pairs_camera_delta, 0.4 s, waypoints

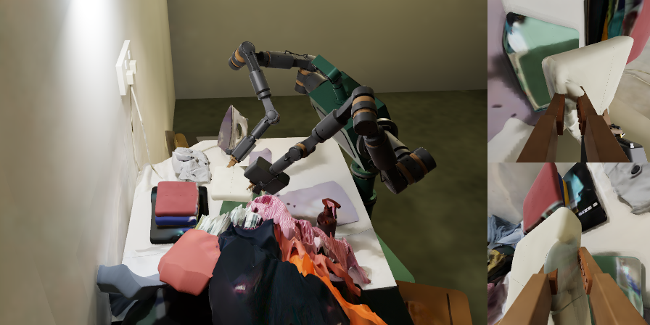R -65 26 1962, -64 77 4, 10 3 99, 15. L 27 99 1843, -53 47 71, -80 -54 -24, 9. Camera 1264, 0 -83 -56

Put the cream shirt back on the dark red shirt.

R: position x=-18 y=-11 z=-14 rotation rx=+0.0 ry=-0.6 rz=-0.2 grip=-15 | L: position x=-16 y=-10 z=-11 rotation rx=+0.2 ry=-0.9 rz=-0.3 grip=-9
